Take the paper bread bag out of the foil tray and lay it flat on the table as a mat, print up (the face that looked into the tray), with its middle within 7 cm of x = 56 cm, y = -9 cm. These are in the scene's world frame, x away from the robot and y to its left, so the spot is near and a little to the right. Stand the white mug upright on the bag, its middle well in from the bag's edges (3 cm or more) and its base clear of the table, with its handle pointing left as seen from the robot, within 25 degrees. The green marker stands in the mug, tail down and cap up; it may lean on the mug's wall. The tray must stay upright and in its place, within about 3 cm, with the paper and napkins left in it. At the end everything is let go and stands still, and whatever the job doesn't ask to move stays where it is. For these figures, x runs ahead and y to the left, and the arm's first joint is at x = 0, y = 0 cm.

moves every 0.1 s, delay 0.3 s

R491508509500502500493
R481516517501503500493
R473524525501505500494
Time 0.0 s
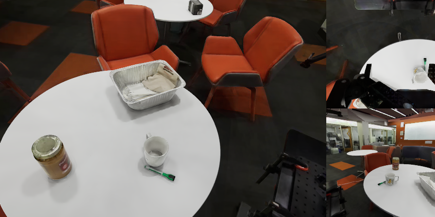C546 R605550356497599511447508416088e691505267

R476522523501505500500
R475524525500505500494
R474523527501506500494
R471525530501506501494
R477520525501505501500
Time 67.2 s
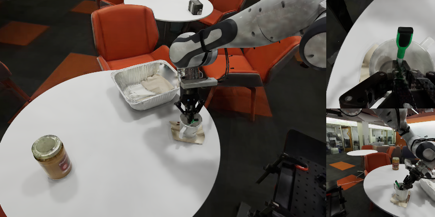C546 R541665388514581443403500476009e595542350

R502499499
R502499499
R502499499500500499518
R503499499500500500518
R501485503500500500518
R500470506500500500509
R499453510
R498440513
R498429513500500499521
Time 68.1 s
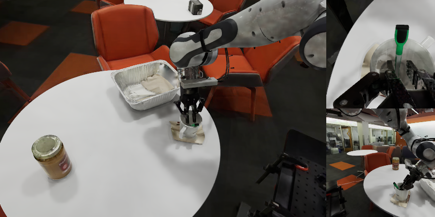C546 R542664388514581443403500476027e595541349

R499424512500500498520
R500422508501500498540
R502422505501500497540
R504446503501500497540
R505469502501501496530
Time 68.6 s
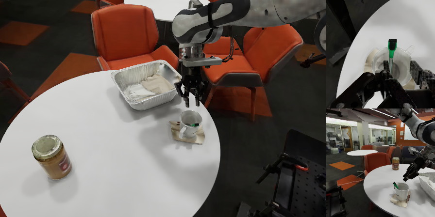C546 R540639393512581442403497476048e599533348

R506490502501501496521
R506501501501501496512
R506504501501500496500
R505503501501500496500
R504502501501500497500
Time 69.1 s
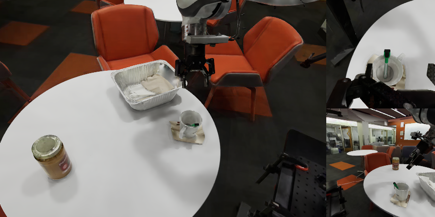C546 R539624393511581442403497476088e602526346

R501501500
hold
R498499499
R498499499
hold
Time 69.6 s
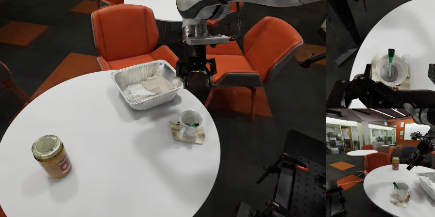C546 R541625394514581443403500476088e602527346

hold
hold
hold
hold
hold
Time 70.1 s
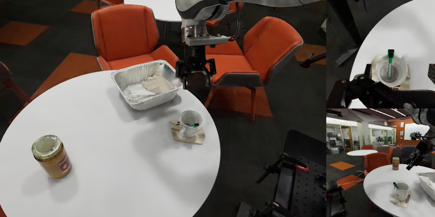C546 R541625393514581443403500476088e601527346

hold
hold
hold
hold
hold
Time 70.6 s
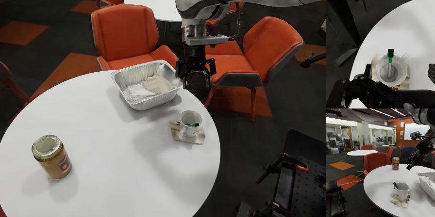C546 R541625393514581443403500476088e601527346

hold
hold
hold
hold
hold
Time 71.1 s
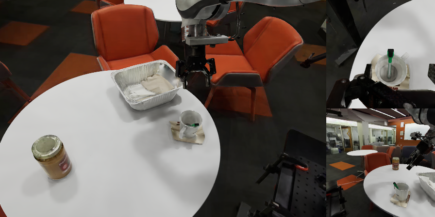C546 R540625393514581443403500476088e602527346

done
